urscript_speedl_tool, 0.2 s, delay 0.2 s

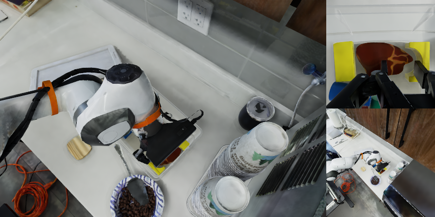R -11 669 179, 20 96 -21, -72 -1 -69, 44. Camera 707, 0 89 46, 100 0 0

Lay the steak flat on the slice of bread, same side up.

speedl(in_tool([-0.007, 0.000, 0.020, -0.01, -0.02, 0.00]), a=5)
rq_move(128)
